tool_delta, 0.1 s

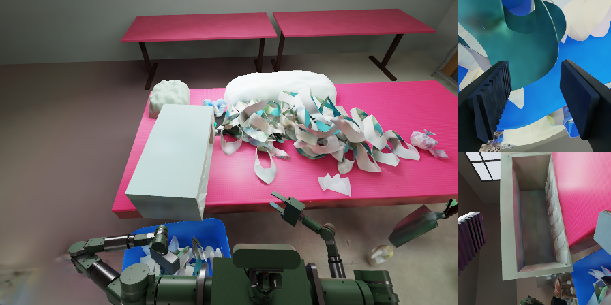R 217 995 537, -74 6 66, 0 100 -8, 86. L -319 1185 234, -6 91 -41, 83 -18 -52, 40. Camera 1132, -1 76 65, 100 1 0

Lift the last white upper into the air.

R500500500 L497502478501501500499
